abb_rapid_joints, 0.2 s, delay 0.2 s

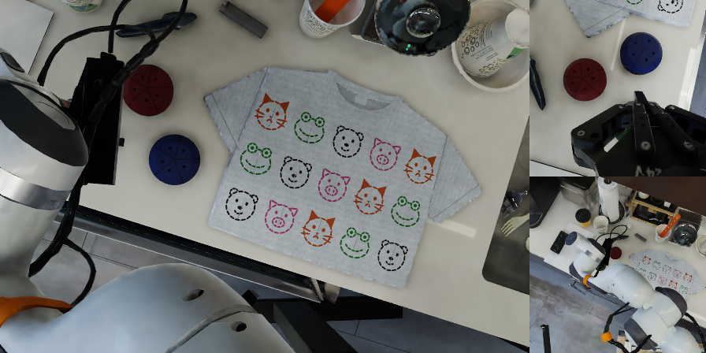R joints 40 44 5 -84 -21 109 -31, 494 398 247, -3 -41 -91, -100 9 -1, 2. Camera 439 300 1010, 1 -15 -99, 1 -99 15
MoveAbsJ [40.4,43.9,5.2,-84.3,-20.7,108.9,-30.7], vmax, fine, tool0;
g_MoveTo 2.0;

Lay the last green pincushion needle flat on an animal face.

MoveAbsJ [33.3,33.5,4.9,-98.7,-13.5,115.5,-22.9], vmax, fine, tool0;
g_MoveTo 0.0;
